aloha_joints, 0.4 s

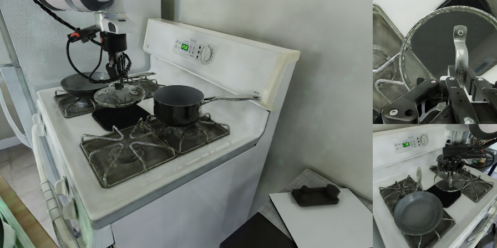R joints 2 -5 13 -134 0 129 66, 475 124 132, -1 -2 -100, 78 62 -2, 17. Camera 72 -469 417, 68 51 -53, 62 -78 5
[0.033, -0.089, 0.226, -2.339, -0.002, 2.248, 1.152, 0.19]

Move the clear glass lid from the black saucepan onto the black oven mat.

[0.039, -0.013, 0.234, -2.355, -0.010, 2.353, 1.189, 0.00]
